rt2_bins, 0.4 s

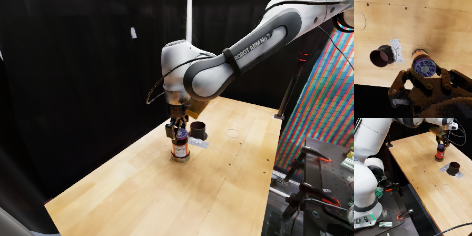R 647 294 114, 0 -5 -100, -17 98 -5, 67. Camera 351 655 486, 56 -65 -52, -77 -64 -1

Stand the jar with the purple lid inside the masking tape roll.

0 128 128 120 128 127 128 176
